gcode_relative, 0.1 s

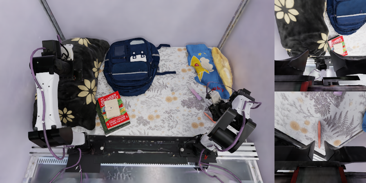R 176 -424 55, 25 23 -94, 65 -76 -1, 38. L 272 335 297, 56 0 -83, 0 -100 -1, 83. Camera -186 4 946, 51 2 -86, 2 -100 -2

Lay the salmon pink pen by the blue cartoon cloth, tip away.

T1 G91 G1 X-0.9 Y0.3 Z-9.0 A0.2 B0.1 C-0.1 S37.3
